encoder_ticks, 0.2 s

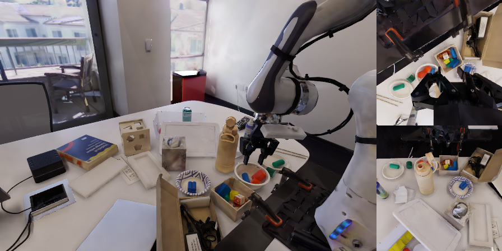R joints 57 -1 -61 -171 30 169 -4, 298 -29 203, -1 14 -99, 51 85 11, 55. Camera 36 535 641, 66 -59 -46, -66 -75 4
2695,2034,1350,102,2386,3965,2003,55

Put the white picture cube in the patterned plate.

2564,2270,1617,230,2812,3872,1588,55
